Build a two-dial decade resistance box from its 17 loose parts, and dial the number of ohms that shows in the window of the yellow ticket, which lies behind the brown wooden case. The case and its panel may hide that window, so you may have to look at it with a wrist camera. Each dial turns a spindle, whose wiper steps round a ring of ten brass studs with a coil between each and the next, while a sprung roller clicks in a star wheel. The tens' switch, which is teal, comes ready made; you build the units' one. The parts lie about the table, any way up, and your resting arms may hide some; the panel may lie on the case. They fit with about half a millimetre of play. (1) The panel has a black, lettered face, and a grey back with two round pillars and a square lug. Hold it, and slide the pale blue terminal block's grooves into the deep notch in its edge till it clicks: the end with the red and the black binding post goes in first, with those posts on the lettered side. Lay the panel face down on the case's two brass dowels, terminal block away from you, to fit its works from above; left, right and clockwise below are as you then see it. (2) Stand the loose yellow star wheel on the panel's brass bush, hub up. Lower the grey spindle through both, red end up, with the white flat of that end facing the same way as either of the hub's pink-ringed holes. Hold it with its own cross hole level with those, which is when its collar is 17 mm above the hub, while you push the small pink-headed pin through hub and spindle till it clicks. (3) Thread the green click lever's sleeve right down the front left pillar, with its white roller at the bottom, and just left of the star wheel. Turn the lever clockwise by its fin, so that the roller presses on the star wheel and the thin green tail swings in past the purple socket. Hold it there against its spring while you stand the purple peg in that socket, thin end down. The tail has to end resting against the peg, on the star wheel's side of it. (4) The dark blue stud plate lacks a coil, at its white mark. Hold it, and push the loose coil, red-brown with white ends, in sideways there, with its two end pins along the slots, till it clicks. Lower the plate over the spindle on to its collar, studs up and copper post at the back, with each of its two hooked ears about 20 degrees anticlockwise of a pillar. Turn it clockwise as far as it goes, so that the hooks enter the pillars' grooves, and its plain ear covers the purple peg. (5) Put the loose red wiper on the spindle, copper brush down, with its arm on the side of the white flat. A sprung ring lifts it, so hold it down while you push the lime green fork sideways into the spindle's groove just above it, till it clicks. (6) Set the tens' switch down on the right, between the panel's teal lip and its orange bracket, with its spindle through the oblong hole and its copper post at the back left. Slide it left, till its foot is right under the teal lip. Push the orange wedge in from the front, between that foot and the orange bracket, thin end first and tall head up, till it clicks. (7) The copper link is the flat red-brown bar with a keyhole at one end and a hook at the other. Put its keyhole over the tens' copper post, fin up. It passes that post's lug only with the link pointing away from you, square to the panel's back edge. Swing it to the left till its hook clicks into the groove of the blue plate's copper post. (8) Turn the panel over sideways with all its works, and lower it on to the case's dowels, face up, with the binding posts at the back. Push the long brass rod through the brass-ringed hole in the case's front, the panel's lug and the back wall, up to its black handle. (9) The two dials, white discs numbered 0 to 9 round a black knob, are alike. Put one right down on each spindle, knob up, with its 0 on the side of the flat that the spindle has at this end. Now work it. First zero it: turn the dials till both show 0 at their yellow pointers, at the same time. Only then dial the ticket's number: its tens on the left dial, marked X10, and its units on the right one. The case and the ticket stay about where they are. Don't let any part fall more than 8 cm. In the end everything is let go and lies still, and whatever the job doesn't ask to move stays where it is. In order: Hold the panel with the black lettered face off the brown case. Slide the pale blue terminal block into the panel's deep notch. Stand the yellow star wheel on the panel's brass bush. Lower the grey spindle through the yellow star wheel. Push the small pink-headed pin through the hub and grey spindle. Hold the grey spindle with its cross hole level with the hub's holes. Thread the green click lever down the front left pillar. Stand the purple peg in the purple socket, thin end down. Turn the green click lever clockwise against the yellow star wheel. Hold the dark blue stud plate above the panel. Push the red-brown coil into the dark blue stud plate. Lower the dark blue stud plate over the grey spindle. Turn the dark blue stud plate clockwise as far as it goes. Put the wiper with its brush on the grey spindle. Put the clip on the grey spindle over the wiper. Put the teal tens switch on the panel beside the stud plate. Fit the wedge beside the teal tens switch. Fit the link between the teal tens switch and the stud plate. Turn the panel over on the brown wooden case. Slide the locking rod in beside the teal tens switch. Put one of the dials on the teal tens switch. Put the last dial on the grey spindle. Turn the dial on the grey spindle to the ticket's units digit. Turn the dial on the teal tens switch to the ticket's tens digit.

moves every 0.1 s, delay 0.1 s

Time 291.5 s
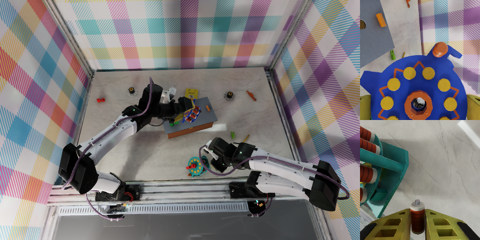C560 R540726325476595522568500573012 L511677364587543525545411497084

R486468520514493506490 L500527503480488513490
R481462525518492509490 L500527502479488514490
R480464524517494510490 L500523503483490512490
R477457527519494512490 L499524501483489513490
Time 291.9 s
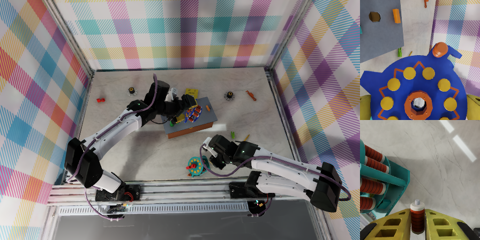C560 R537720330470590531563495578012 L513680366580555525551416518084

R476453529521494512490 L498526499481488515490
R478456526519495511490 L498524499484489514490
R478450527520495513490 L497525498484488515490
R478446528522495513490 L494528497482487516490
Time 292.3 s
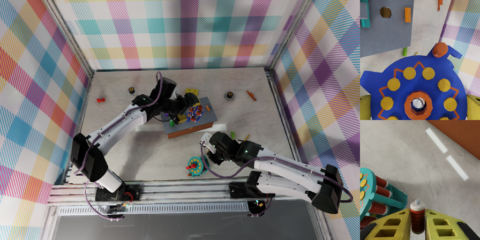C560 R532713334463584539559489580012 L514681366575562524555422531084

R481450525520496512490 L495526498484489515490
R481444526522496513490 L494527497484488516490
R482441527523496513490 L492528494484487518490
R484445524520497512490 L492525494486489516490
